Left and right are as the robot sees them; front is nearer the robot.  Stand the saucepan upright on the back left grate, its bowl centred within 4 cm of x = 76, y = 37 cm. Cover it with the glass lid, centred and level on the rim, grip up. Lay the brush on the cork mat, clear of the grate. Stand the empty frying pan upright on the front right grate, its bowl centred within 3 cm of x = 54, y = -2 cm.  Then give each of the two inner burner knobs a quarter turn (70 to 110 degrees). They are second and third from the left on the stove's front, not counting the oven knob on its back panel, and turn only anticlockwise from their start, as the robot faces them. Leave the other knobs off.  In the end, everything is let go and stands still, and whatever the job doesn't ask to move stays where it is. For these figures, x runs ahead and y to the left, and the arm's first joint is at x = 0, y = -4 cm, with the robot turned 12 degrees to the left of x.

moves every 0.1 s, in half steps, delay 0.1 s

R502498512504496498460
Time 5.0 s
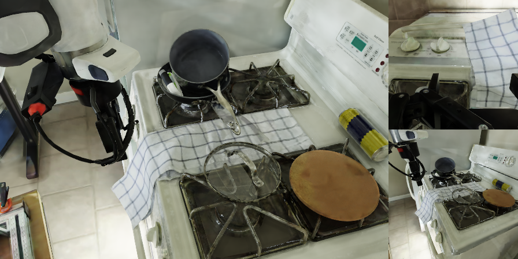C543 R465615358514599493477510597089e358525295

R506498524505490497460
R513494559511478492460
R517494588517466489468
R522492619524454485478
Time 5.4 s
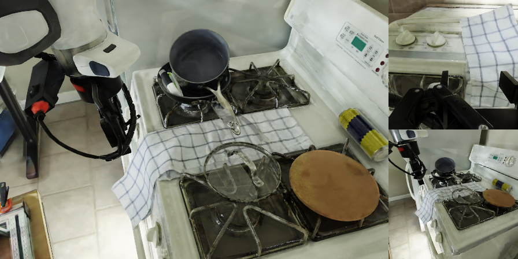C543 R467614364519598498471508595058e360525294

R525492641528446485487
R528492652533442485500
R530492656533440485500
R533490657533440485500
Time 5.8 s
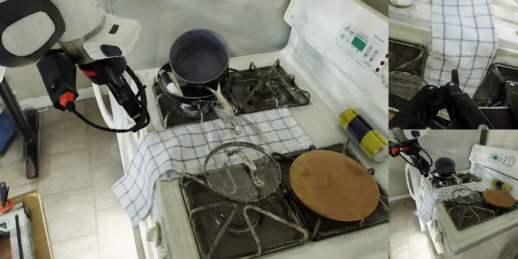C543 R470612385527594519446499584045e368522294

R535488660532440483500
R539486663532440483500
R541486664529440482500
R544488665528440481500
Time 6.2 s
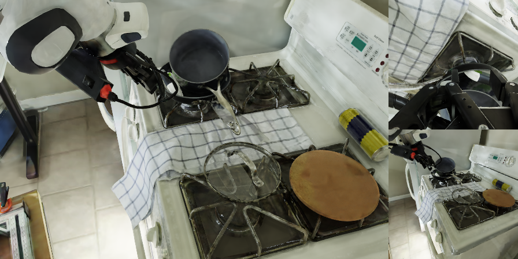C543 R473609408527586543422493563045e383518297

R546488664528440481500
R541494621521458484500
R540492610518462483500
R539488608519462481500
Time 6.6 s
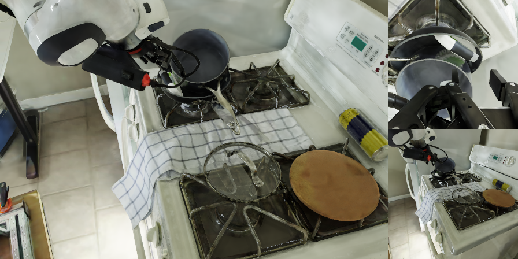C543 R477609426519578560409491541045e399516305

R533484596517466482500
R532486582514474484500
R525490557507484487500
R519492535503490492500
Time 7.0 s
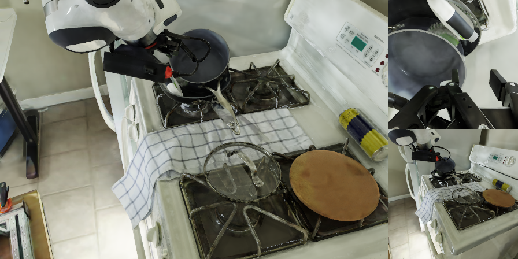C543 R480608437516572568404495527045e404516312

R512492523503494496500
R507492514
R506492511
R506494511
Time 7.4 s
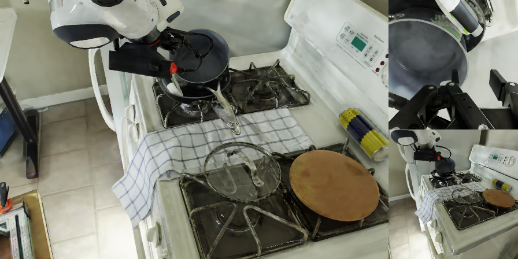C543 R481607439516571568404497526045e405517315

R505496509
R504498507
R503500505
hold
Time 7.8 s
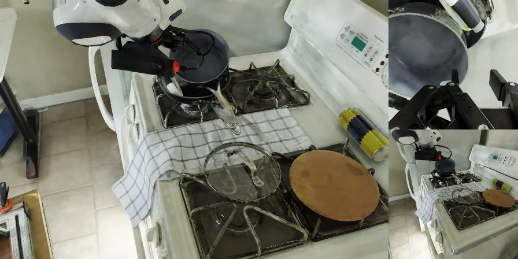C543 R481607440515571569403497525045e405517316

hold
hold
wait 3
R501508506
R502518517
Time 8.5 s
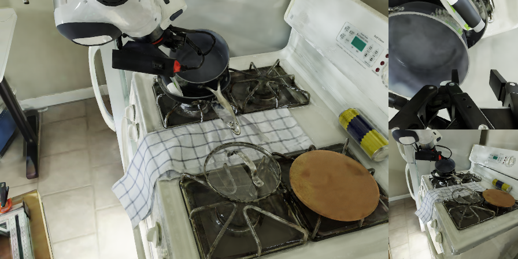C543 R482607440515571569403496525045e405517317

R508540537
R514560556
R518568565
R522570567
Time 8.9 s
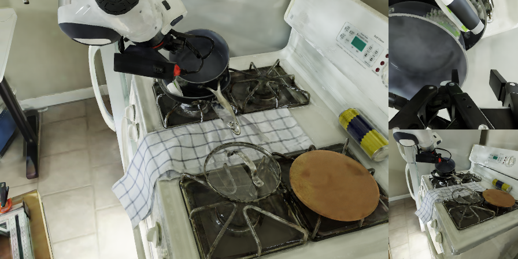C543 R481613445514570570403495524045e406518324

R522554554
R519538540
R515520524
R509506513
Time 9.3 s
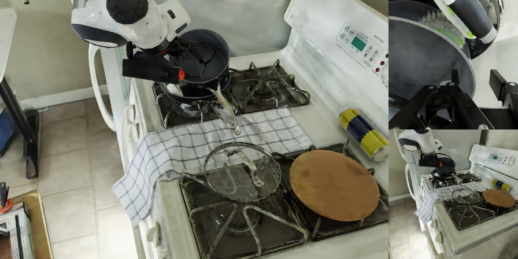C543 R484620452515571569403496524045e406521335

R505500504
hold
hold
hold
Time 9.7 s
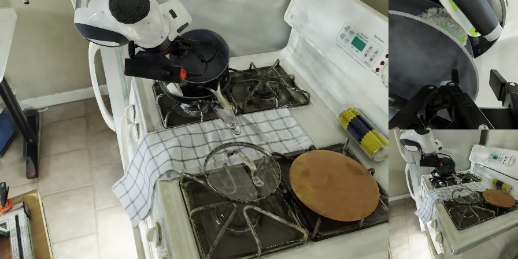C543 R484620453515571569403497525045e407522337

hold
R501502497498500501460
R501502497498500501460
R499502498500500500460
R499502498500500500467
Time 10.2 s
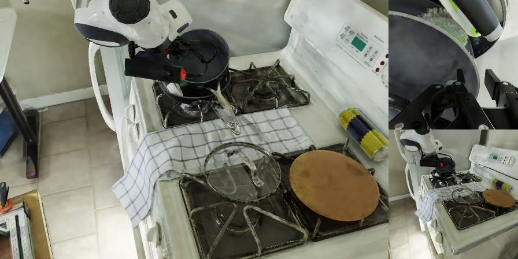C543 R484620453515571569403496525024e407522337

R499500498500500500476
R499500498500500500486
R499500498500500500495
R499500498500500500495
